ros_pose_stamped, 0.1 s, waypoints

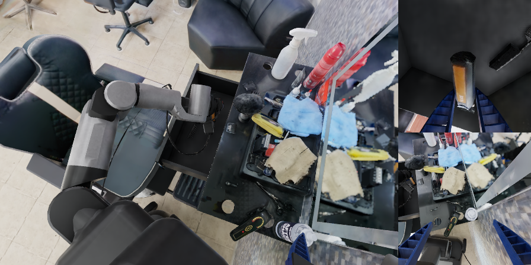R 249 -221 570, 59 6 -80, 14 -99 3, 102. L 554 236 99, 45 9 -89, -63 74 -24, 31. Camera 169 3 985, 27 21 -94, 62 -78 0
right_pose: {position: {x: 0.2485, y: -0.2211, z: 0.5702}, orientation: {x: -0.947, y: -0.070, z: -0.314, w: 0.009}}
right_gripper: {position: 0.1022}
left_pose: {position: {x: 0.5537, y: 0.2363, z: 0.0994}, orientation: {x: -0.360, y: 0.903, z: -0.042, w: 0.231}}
left_gripper: {position: 0.0308}

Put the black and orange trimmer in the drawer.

left_pose: {position: {x: 0.5743, y: 0.2574, z: 0.0551}, orientation: {x: -0.386, y: 0.892, z: -0.030, w: 0.233}}
left_gripper: {position: 0.0000}
